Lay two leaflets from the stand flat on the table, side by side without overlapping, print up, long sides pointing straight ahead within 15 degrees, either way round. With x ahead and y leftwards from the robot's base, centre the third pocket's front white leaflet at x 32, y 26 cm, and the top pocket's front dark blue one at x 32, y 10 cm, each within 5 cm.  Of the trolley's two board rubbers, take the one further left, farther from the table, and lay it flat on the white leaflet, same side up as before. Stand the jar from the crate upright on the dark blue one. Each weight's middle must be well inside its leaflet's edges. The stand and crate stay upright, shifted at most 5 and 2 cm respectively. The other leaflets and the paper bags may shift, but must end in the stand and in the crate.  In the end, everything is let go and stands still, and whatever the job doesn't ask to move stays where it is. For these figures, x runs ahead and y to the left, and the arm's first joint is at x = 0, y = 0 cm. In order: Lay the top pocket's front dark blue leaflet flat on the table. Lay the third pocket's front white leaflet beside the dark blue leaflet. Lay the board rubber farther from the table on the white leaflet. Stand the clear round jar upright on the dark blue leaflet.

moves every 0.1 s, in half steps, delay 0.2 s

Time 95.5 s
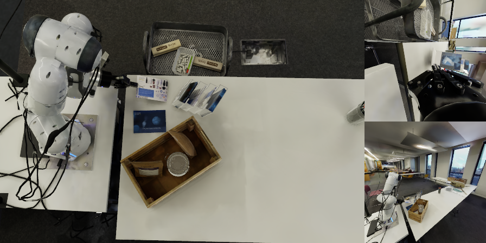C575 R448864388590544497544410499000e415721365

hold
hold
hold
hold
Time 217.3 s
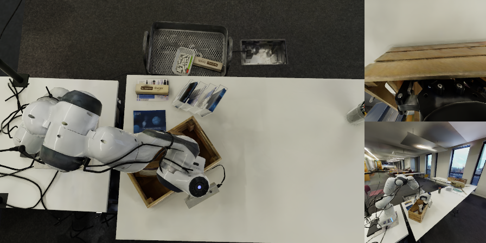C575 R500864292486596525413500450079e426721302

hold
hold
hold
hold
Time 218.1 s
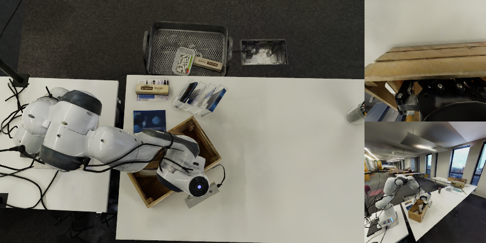C575 R500864292486596525413500450079e426721302

hold
hold
hold
hold
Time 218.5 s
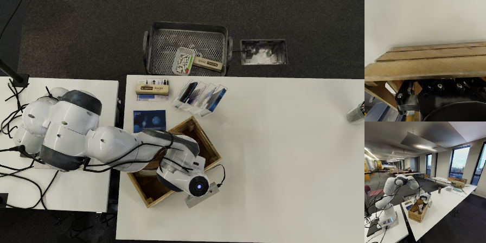C575 R500864292486596525413500450079e426721302

hold
hold
hold
hold
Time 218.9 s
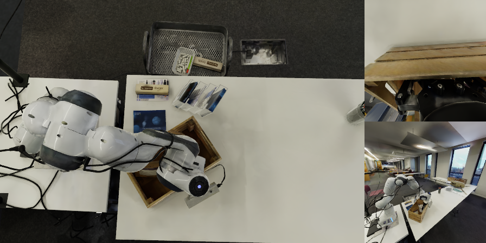C575 R500864292486596525413500450079e426721302

hold
hold
hold
hold
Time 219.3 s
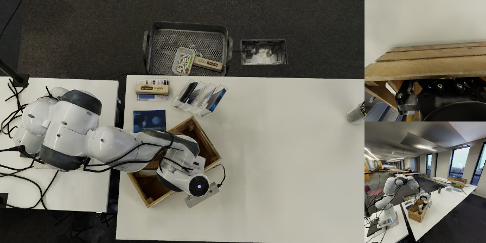C575 R500864292486596525413500450078e426721302

hold
hold
hold
hold
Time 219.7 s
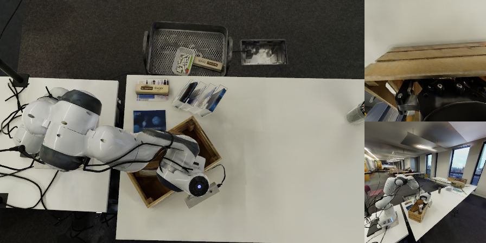C575 R500864292486596524413500450078e426721302

hold
hold
hold
hold
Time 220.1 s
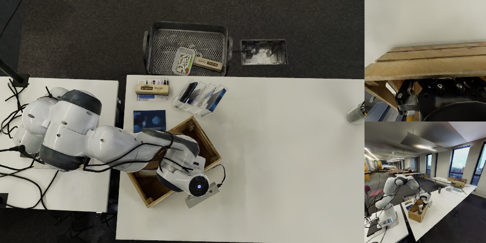C575 R500864292486596524413500450078e426720302

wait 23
R500500500500500500514
R500500500500500500509
R500500500500500500509
R503502500
R501506502
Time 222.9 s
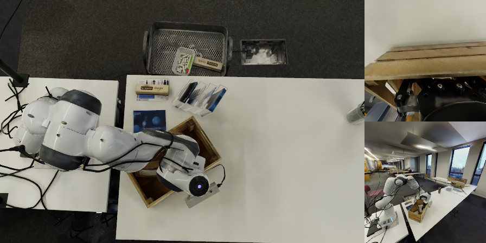C575 R500863292486596524413500450086e426720302

R501508502
R500510500
R500510500
R500510500
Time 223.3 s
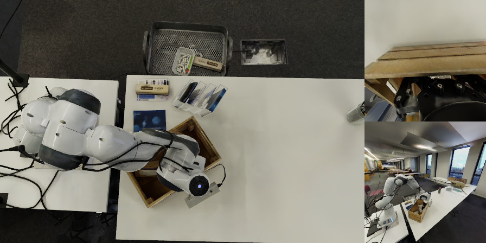C575 R500863292486596524413500450088e426720303

R500508500
R502508499
R505508496491500495500
R509508495483500491500
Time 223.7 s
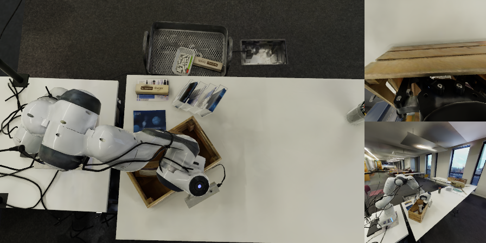C575 R500863292485596524413500450088e426720303

R514510492471500482500
R515508493462500476500
R513500490455500471500
R504488489452500471500
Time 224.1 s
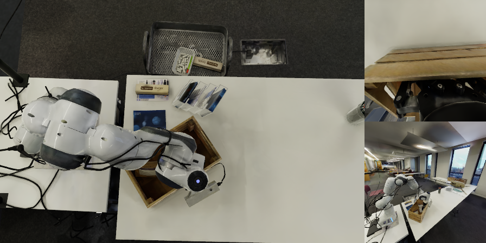C575 R502866291489598516414499450088e426720304

R498480491458500475500
R496476495465502477500
R496478501478502481500
R495480504489502489500
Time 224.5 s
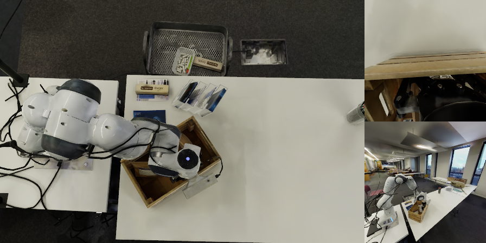C575 R504868288501600493414498449088e426718310

R495482504495502491500
R500484503498500494500
R500484503498500494500
R501484502
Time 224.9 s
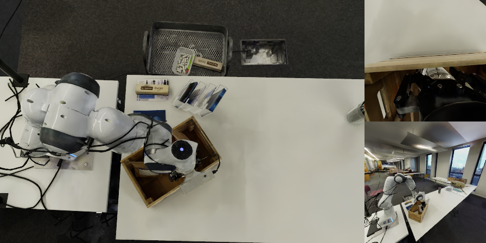C575 R503867288505599487413498450088e426717313

R498486501
R498488501
R497492500
R499496498
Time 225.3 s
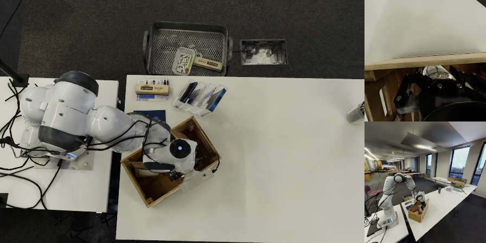C575 R503866289507599486413499450088e425716314

hold
hold
R502504499
R502504499
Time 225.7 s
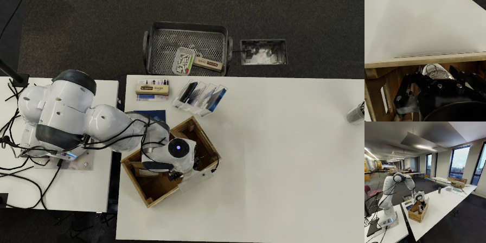C575 R503864289508599486413500450088e424716315

R502504499
R502504499
R502504499
R502504499
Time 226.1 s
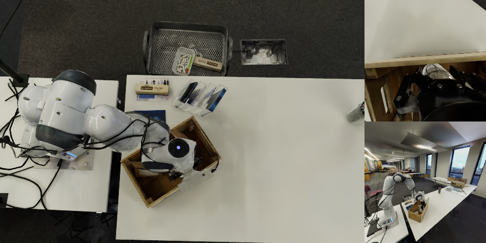C575 R503864289508599486413500450088e424716315

R502504499
R502504499
R502504499
R502504499
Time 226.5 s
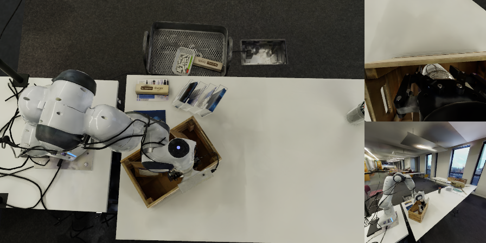C575 R503864289508599486413500450088e424716315

R502504499
hold
hold
R504500499
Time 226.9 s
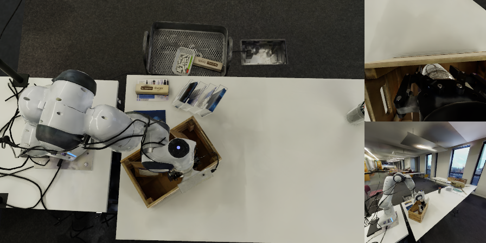C575 R503865289508599486413500450088e424716315

R504500499
R504500499
hold
hold
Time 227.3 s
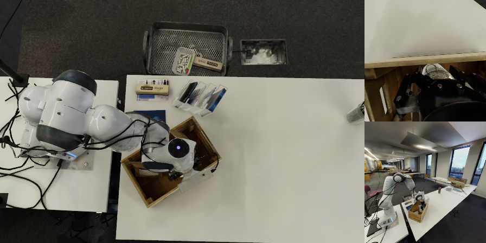C575 R503865289508599486413500450088e424716315

hold
hold
hold
hold
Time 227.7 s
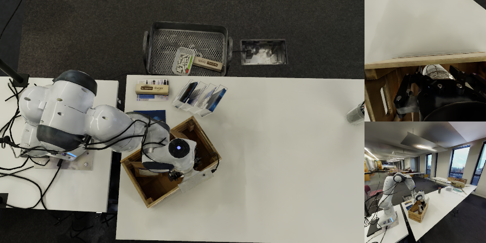C575 R503865289508599486413500450088e424716314

hold
hold
hold
hold
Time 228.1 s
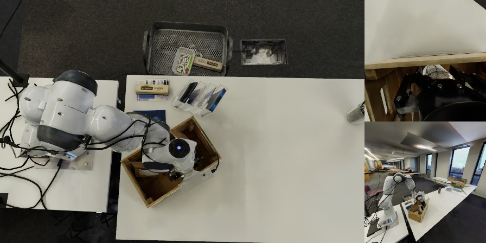C575 R503865289508599486413500450088e424716314

hold
hold
hold
hold
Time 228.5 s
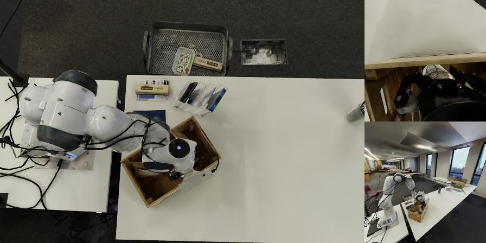C575 R503865289508599486413500450088e424716314

hold
hold
hold
hold
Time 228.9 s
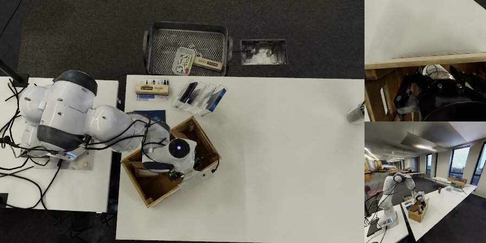C575 R503865289508599486413500450088e424716314

hold
hold
hold
hold
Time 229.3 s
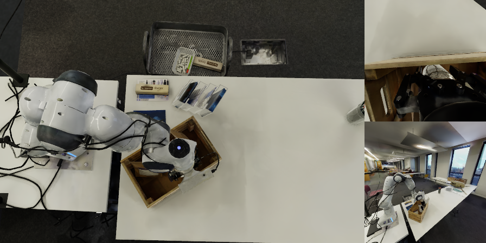C575 R503865289508599486413500450088e424716314

hold
hold
hold
hold
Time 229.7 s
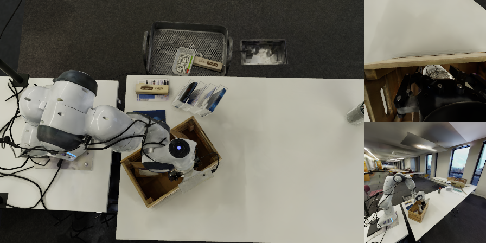C575 R503865289508599486413500450088e424716314

hold
hold
hold
hold
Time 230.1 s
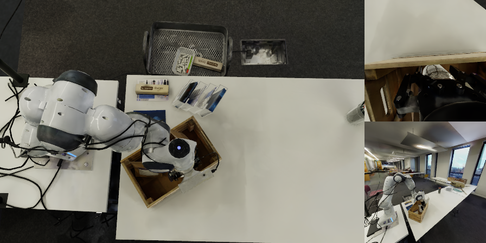C575 R503865289508599486413500450088e424716314

hold
hold
hold
hold
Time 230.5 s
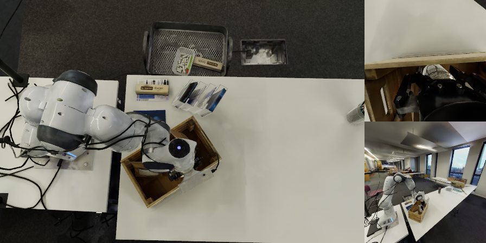C575 R503865289508599486413500450088e424716314

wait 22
R497500502
R495500506
R493500510
R493500513
R491500512
R493498510
R495498506
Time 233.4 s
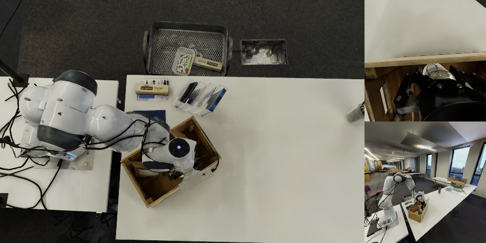C575 R503865289508599486414500450088e424716315

R495496506
R495496506
R495496506
R496496505
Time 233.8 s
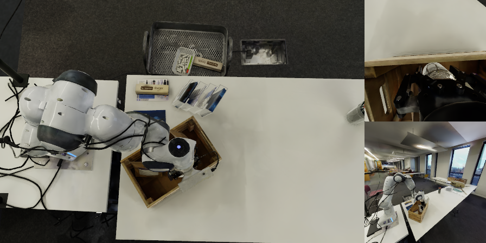C575 R503866290507599486414499450088e424716315

R498496504
R498496504
R498496501
hold
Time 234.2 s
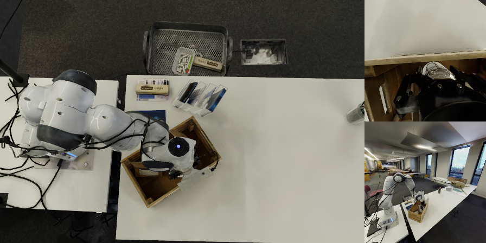C575 R502865290507599486413499450088e424716315

hold
hold
hold
hold
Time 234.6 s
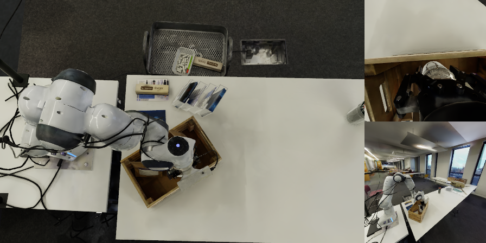C575 R502865291507599486413499450088e424716315

hold
hold
hold
hold
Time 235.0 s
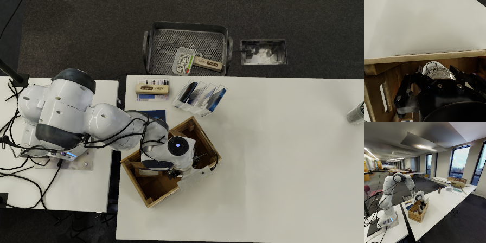C575 R502865291508599486413499450088e424715315

hold
hold
hold
hold
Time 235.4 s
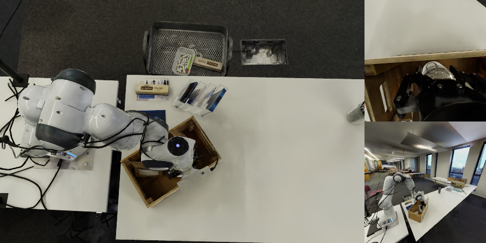C575 R502865290508599486413499450088e424715315

hold
hold
hold
hold
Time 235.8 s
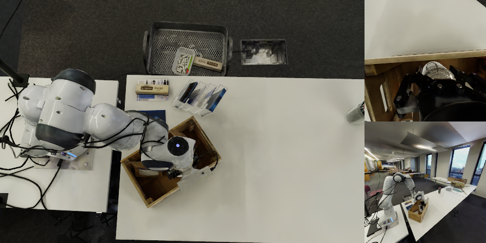C575 R502865290508599486413500450088e424715315

hold
hold
hold
hold
